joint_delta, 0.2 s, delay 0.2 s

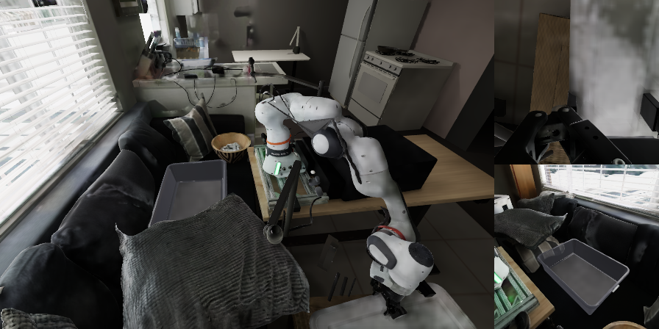R joints 118 75 -4 -71 8 145 104, -291 632 130, 0 -1 -100, -12 99 -1, 64. Camera 253 974 1078, -8 -80 -59, -99 10 0

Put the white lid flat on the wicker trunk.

R494575501540510540507460
